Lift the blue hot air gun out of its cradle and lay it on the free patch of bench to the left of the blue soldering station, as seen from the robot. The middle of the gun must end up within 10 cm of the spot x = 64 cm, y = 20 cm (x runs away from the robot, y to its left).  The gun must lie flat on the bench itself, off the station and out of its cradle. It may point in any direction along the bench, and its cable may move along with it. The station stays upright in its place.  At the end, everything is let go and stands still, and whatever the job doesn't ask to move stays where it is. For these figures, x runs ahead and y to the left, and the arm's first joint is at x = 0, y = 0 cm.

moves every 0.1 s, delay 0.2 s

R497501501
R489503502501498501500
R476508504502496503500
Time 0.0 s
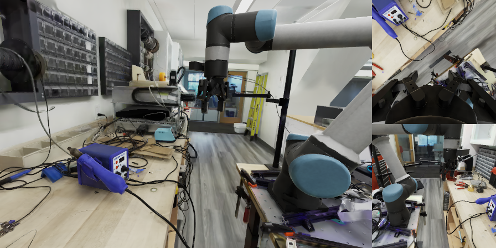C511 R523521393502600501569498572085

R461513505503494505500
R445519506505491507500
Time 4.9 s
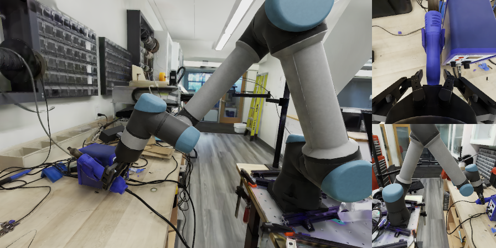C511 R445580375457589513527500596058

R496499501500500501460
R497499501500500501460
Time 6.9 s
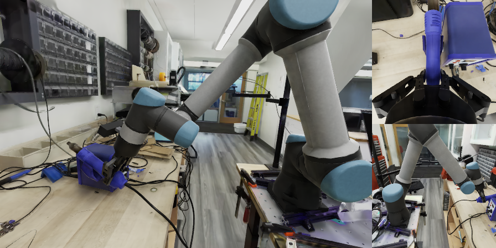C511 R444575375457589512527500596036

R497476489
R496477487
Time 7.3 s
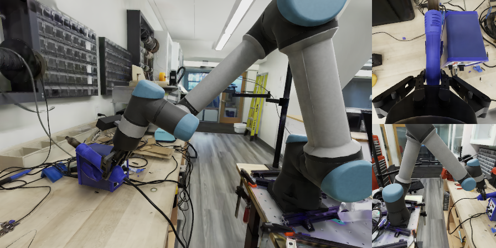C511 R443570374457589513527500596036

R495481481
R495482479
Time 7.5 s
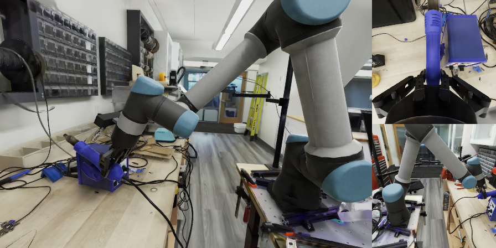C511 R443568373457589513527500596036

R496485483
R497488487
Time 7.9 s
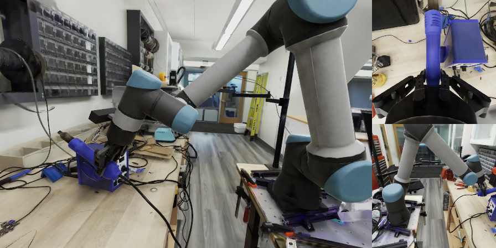C511 R442565369457589513527500596036

R499495496
R500496497
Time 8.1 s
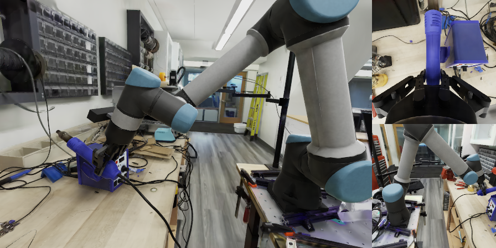C511 R441564368457589513527500596036

R500496497
R500497498
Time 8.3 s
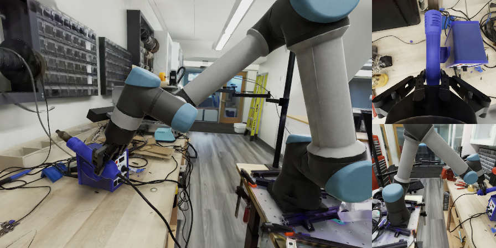C511 R441564368457589513527500596036

hold
hold
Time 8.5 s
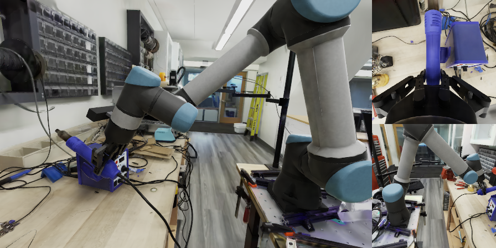C511 R441563367456589513527500596036

hold
hold
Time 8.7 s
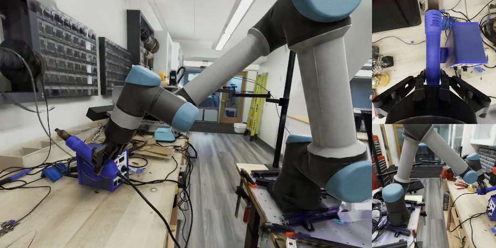C511 R441563367456589513527500596036

hold
R501506498499500498490
R504518489497499492490
R510535476494499484490
R518553461492499475490
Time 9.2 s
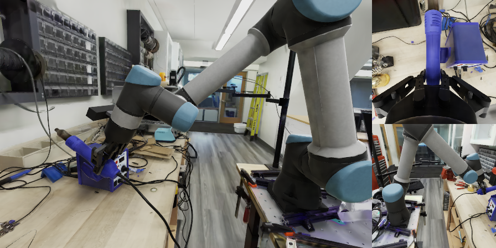C511 R441563367456589512527500596036

R528566449490499468490
R536571443489500463490
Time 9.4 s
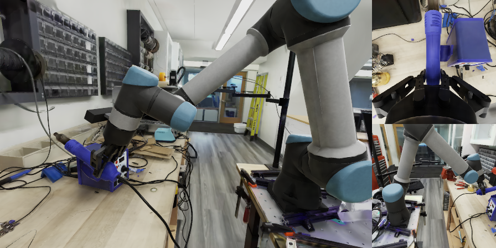C511 R442566365461591510527500596036

R542569442490500462490
R543560448491501465490
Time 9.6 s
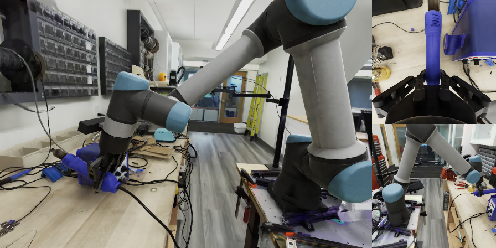C511 R445573359472596507526501597036

R537546459494501472490
R526531473496501481490
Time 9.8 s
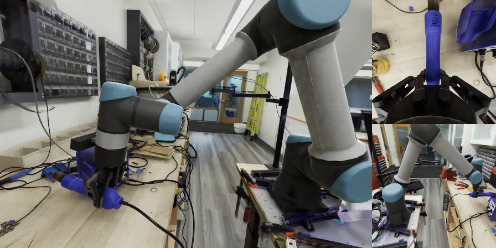C511 R449581352488599502526501596036

R517519484498500488490
R509511492499500494490
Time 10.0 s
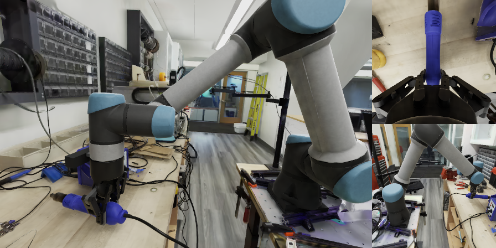C511 R454587347500600499527501596036

R505507496499500497490
R503505498
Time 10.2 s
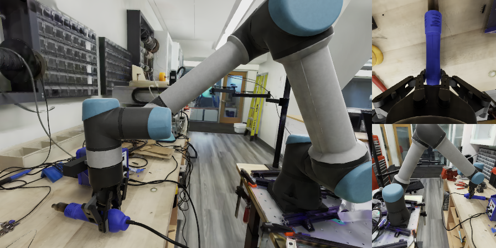C511 R456589344506600498527500596036

R502505498
R502504499
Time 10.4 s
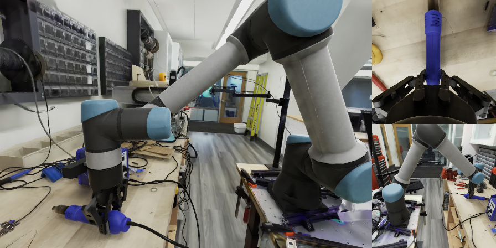C511 R457590344507600498527500596036

R502504499
R501502500
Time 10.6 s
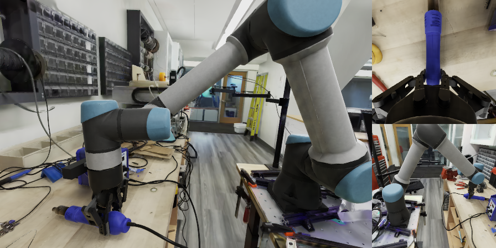C511 R457590344507600498527500596036

hold
hold
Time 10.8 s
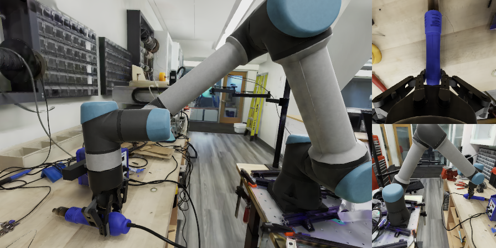C511 R457591343508600497527500596036

hold
hold
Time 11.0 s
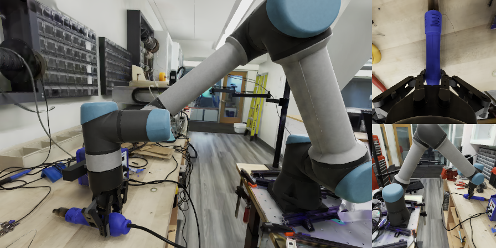C511 R457591343508600497527500596036

R500499500500500500540
R500499500500500500540
R500499500500500500540
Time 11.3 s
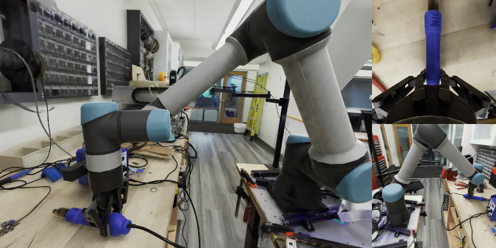C511 R457591343508600497527500596036

R500498500500500500540
R500495500500500500540
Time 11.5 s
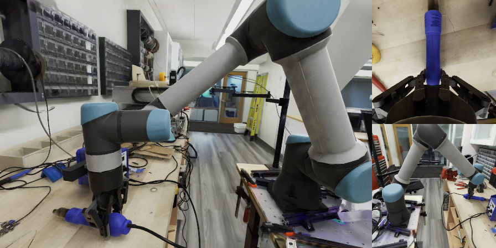C511 R457591343508600497527500596038

R500491500500500500530
R499485500500500500515
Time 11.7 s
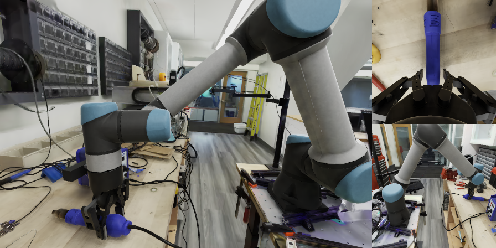C511 R457591343508600497527500596063

R499480500500500500509
R498477500500500500506
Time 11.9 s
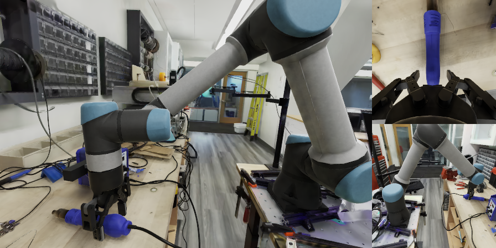C511 R458590343508600497527500596078

R498474500
R498473500
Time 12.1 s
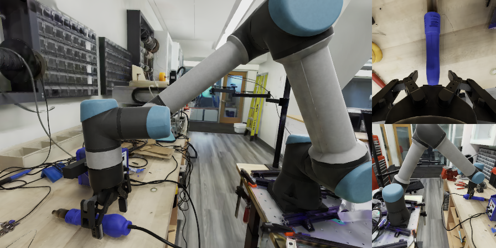C511 R458589343509600497527500596084

R498476500
R498476500
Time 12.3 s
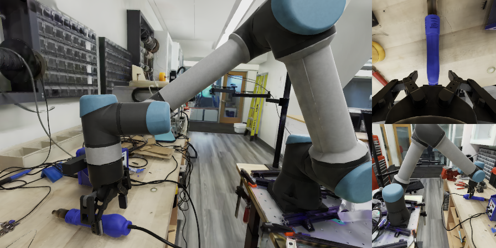C511 R458586343509600497527500596085

R498476500
R498474500
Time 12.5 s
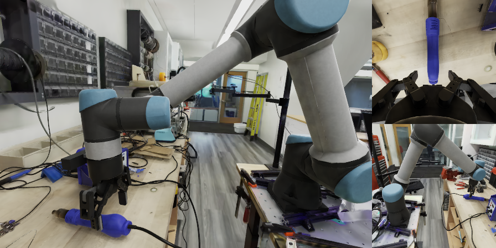C511 R458583343509600497527500596085

R498473500
R499472500
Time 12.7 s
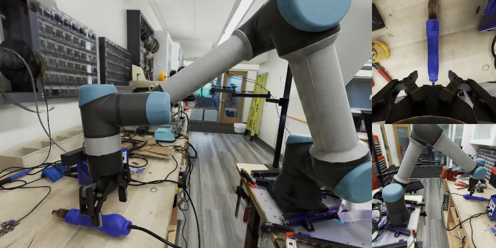C511 R458581343509600497527500596085

R499472500
R499476500
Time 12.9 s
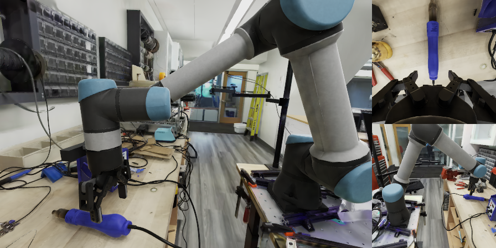C511 R458578343509600497527500596085

R498476500
R498476500
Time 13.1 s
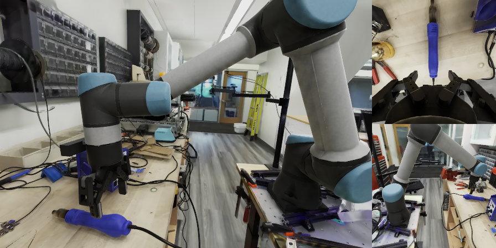C511 R458575343509600497527500596085

R498475500
R498480500
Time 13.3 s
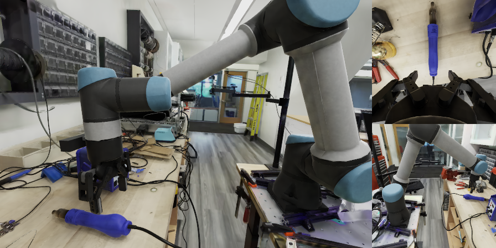C511 R458573343509600497527500596085

R499485500
R499490500
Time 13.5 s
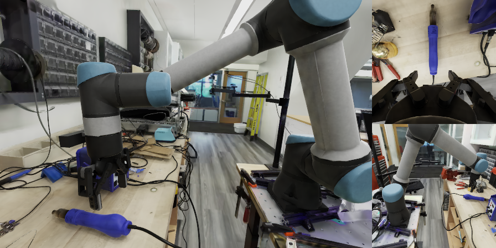C511 R458570343509600497527500596085

R499494500
R498495500
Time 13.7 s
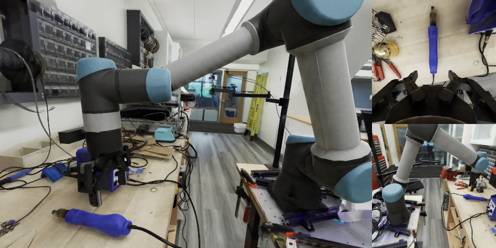C511 R458568343509600497527500596085

R498496500
R498497500
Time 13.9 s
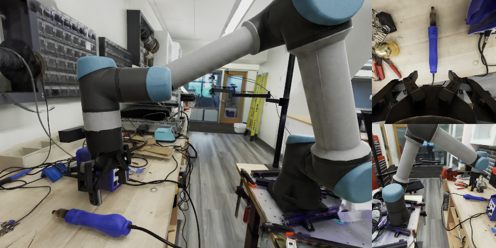C511 R458568343509600497527500596085

R499498500
hold
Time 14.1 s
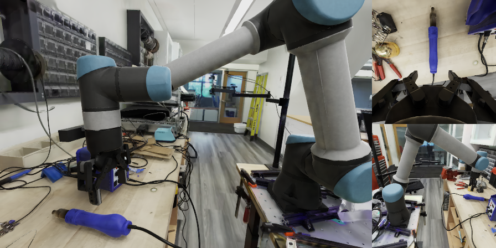C511 R457568343509600497527500596085

hold
hold
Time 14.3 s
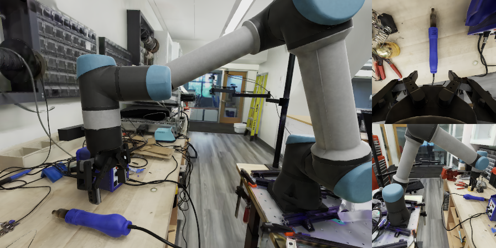C511 R457567343508600497527500596085

hold
hold
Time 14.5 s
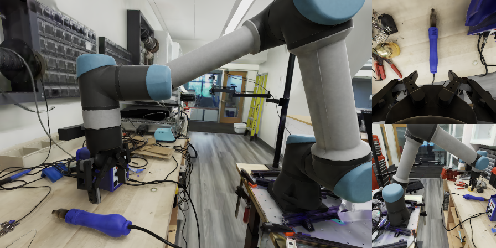C511 R457567343508600497527500596085

hold
hold
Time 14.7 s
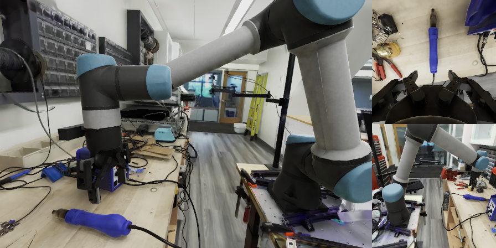C511 R457567343508600497527500596085

hold
hold
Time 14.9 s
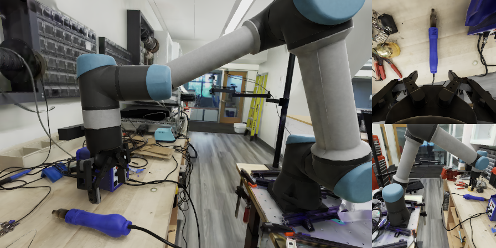C511 R457567343508600497527500596085

hold
hold
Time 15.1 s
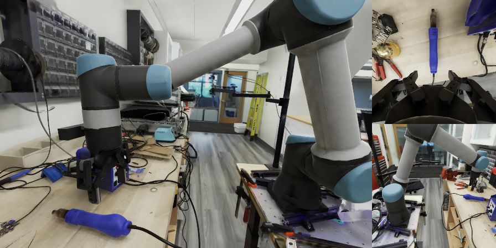C511 R457567343508600497527500596085

hold
hold
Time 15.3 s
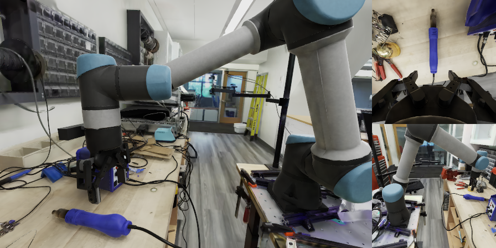C511 R457567343508600497527500596085

hold
hold
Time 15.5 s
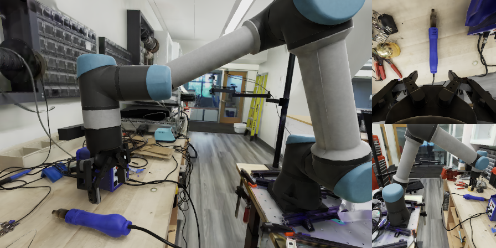C511 R457567343508600497527500596085

done
